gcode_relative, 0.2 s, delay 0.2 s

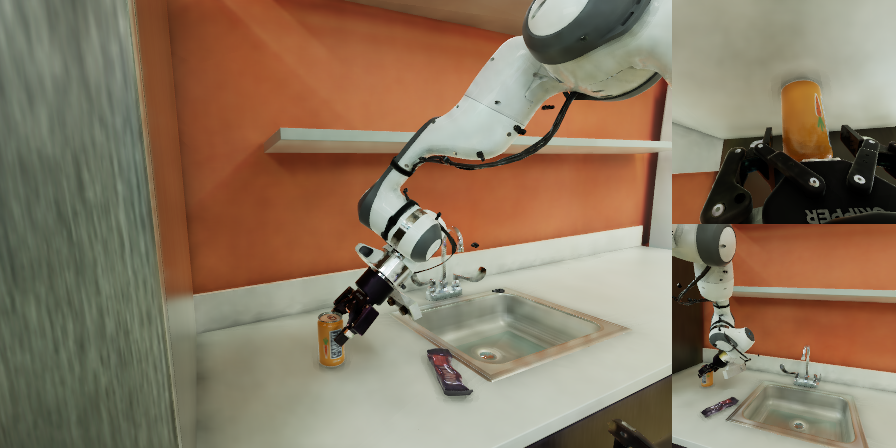R 577 235 63, 7 73 -68, -99 10 1, 84. Camera -54 463 398, 92 -36 -14, -37 -93 -3

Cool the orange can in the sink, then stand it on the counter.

G91 G1 X-0.2 Y-0.2 Z0.6 A0.0 B0.0 C0.0 S83.5
